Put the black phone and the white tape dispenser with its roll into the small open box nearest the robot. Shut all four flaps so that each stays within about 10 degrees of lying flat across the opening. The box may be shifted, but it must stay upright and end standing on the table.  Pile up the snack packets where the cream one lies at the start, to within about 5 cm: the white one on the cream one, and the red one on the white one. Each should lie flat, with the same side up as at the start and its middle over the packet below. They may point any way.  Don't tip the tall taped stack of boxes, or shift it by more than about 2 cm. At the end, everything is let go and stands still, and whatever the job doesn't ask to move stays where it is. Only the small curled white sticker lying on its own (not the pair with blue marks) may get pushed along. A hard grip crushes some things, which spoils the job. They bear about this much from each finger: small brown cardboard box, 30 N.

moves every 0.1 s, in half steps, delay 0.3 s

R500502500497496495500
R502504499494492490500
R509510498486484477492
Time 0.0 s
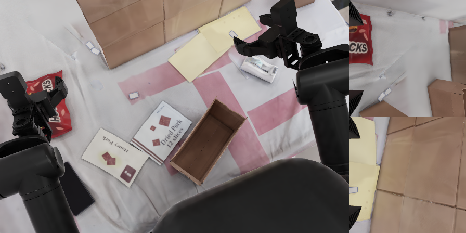C577 R548700360449559562577499564094e592661241 L405702324476560576595501530095e452662200

R514518496480478467492e571468580
R521522493476476462486e573458594
R532534482470476458489
R536532477470478460486
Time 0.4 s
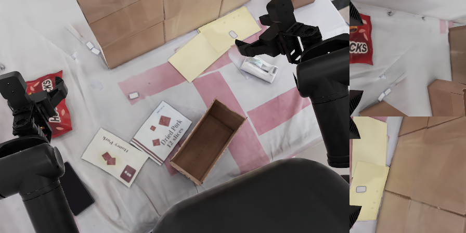C577 R550702360453572551570495571090e599658250 L405702324476560576595501530095e452662200

R544534471470480458491
R545536465468484458488
R546536461468486458491
R538536467472488465494
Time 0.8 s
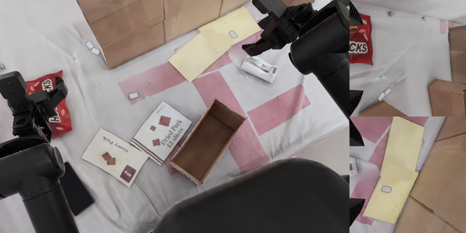C577 R558709354471592526556494583075e609648268 L405702324476560576595501530095e452662200

R533538472475492470500
R521532483483498479500
R511524497491500487500
R502512499495500495500
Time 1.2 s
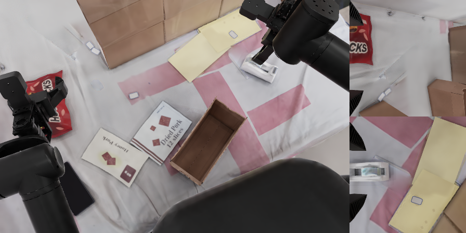C577 R566717347494600504548500588067e609640282 L405702324476560576595501530095e452662200

R501504498
hold
hold
hold
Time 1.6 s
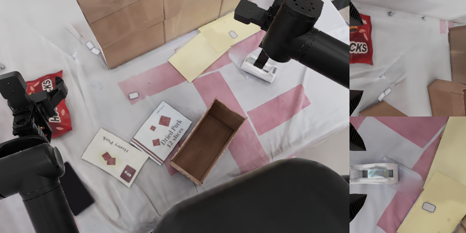C577 R567720346500600500548500588067e606638286 L405702324476560576595501530095e452662200

R502512501
R502520501
R502538501
R504550501
R504558499
R502558499
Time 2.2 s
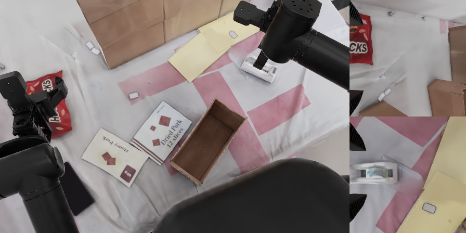C577 R567723347500600500548500588067e605640285 L405702324476560576595501530095e452662200

R501552496
R501544496
R501530498
R501520498
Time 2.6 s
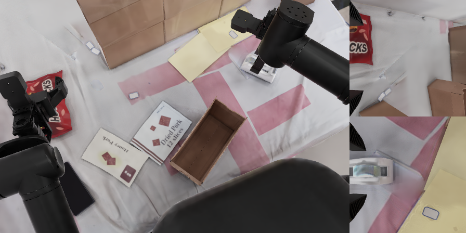C577 R568735347500600500548500588067e601644283 L405702324476560576595501530095e452662200

R500510500500498500460
R498504499500498500460
R498502499500500500467
R500500500500500500482
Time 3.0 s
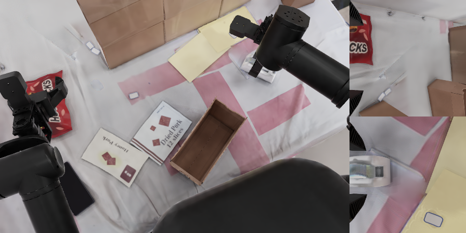C577 R568739347500600500548500588059e599645282 L405702324476560576595501530095e452662200

R500500500500500500482
R500500500500500500482
hold
hold
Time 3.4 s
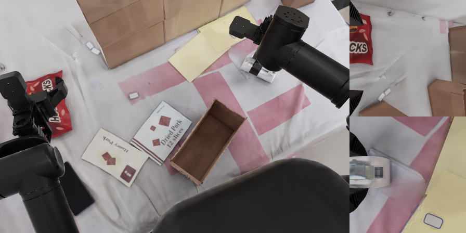C577 R568739347500600500547500588044e599645282 L405702324476560576595501530095e452662200

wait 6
R500494500
R500486500
R499466502
R499450504499498502490
R484416491493482504490
R471390479486470504490
R455388468490464506490
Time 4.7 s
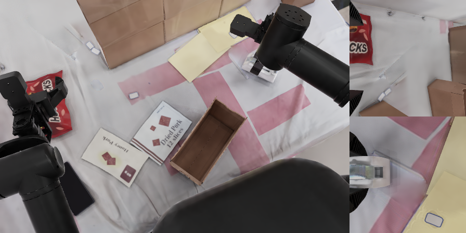C577 R568734346500600498547502588044e602642284 L405702324476560576595501530095e452662200

R448398456491462508490
R439410437491460510490
R438414434493460509490
R436422426495458509490
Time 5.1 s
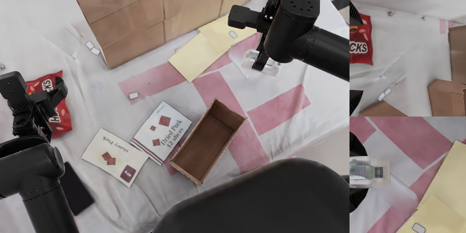C577 R560713338497599488525513596044e610633289 L405702324476560576595501530095e452662200

R437428422497458510490
R437438415499458510490
R436444411501456511490
R439452408502456509490
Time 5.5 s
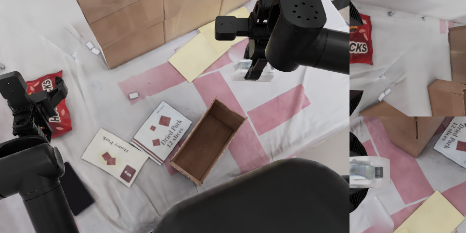C577 R548697323495598482496518598044e614626292 L405702324476560576595501530095e452662200

R439456406504454509490
R440468404506452508490
R442474403509450507490e463484535
R451488409511448505490e453480541
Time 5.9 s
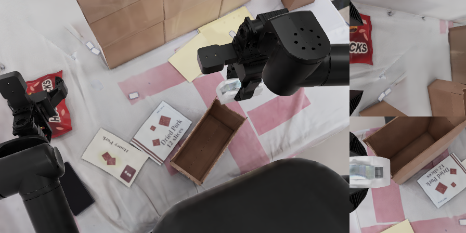C577 R536688305495598482466515593044e612623295 L405702324476560576595501530095e452662200

R457494419518448503490
R471506440519454499490
R485512458518458497490
R495512482514474496490
